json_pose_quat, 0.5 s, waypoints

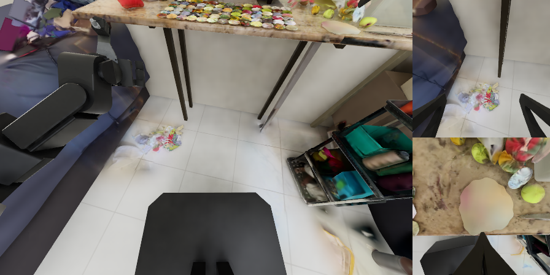R 680 -381 67, 28 -7 -96, -20 -98 1, 0. L 611 280 -84, 84 11 -53, 4 -99 -14, 99. Base. Camera 221 23 157, 51 -1 -86, -1 -100 1
{"right": {"position": [0.680, -0.381, 0.067], "rotation": [0.019, 0.984, -0.098, 0.145], "gripper": 0.000}, "left": {"position": [0.611, 0.280, -0.084], "rotation": [0.072, -0.875, 0.019, -0.478], "gripper": 0.099}, "base": [0.000, 0.000, 0.000]}

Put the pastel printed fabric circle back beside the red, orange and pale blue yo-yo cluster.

{"right": {"position": [0.690, -0.382, 0.062], "rotation": [0.017, 0.984, -0.098, 0.150]}, "base": [0.000, 0.000, 0.001]}
